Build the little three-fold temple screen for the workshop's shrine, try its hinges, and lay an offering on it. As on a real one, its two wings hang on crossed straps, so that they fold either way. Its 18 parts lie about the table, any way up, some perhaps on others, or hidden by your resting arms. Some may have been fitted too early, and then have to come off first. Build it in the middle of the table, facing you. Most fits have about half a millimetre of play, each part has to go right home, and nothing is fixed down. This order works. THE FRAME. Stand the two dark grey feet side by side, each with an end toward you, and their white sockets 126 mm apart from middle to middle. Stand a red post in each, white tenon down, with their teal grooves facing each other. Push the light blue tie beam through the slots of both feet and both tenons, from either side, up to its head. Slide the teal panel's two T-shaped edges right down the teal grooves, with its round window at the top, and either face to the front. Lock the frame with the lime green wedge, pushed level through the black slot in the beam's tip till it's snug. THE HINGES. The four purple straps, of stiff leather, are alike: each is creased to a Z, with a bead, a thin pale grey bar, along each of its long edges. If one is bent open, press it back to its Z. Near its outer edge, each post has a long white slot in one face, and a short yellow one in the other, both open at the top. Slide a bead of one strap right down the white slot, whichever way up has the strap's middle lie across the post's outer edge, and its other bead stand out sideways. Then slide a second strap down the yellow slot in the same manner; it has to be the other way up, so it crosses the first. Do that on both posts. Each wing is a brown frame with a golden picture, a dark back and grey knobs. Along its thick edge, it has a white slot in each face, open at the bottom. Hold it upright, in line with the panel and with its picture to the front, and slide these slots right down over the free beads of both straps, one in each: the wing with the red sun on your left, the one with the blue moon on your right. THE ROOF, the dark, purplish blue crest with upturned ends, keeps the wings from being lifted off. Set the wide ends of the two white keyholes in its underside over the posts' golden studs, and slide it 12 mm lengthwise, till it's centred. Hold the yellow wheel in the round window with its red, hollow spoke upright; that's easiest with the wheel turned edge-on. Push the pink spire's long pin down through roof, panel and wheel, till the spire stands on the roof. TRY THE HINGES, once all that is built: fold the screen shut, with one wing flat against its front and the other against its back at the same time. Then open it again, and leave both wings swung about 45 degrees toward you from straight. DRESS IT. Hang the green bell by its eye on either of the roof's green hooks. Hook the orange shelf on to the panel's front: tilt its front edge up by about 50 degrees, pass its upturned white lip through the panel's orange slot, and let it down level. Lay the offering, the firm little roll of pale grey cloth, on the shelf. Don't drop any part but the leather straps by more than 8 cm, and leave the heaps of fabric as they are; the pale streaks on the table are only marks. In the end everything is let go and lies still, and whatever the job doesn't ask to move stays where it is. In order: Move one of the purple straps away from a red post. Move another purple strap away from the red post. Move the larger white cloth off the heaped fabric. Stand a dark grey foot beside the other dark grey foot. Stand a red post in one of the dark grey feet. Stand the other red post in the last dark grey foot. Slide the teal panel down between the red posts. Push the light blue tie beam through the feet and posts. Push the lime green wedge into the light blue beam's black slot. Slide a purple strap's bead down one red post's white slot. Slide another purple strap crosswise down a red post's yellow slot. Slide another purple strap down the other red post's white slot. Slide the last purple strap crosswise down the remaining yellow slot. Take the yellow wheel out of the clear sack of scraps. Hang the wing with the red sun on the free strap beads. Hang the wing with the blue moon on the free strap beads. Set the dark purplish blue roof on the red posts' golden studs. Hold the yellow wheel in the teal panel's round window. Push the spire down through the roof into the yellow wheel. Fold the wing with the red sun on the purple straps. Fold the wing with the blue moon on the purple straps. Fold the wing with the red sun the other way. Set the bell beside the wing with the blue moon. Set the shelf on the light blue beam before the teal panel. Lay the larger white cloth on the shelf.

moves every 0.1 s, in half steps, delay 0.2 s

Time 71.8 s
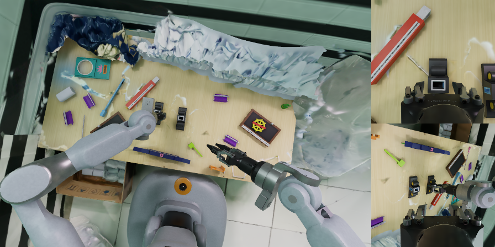C586 R521673244436566539427431498048e607584142 L461741282504597524599499485062e392625219

L503484497
L498502495
L497502497
L496502498
L496502498
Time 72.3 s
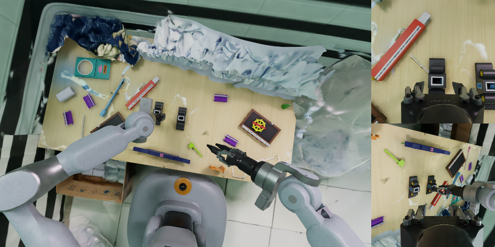C586 R521673244436566539427431498048e607584142 L461734281505597525599499484062e390621217

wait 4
L501500507503498499500e500498500
L502496527512496492500e497490497
L505488556524494484500e492478493
L501476576534496481500e490468487
L502462585541500478500e488464487
L504446581545504475500e487462484
L504438571541510478500e486464481
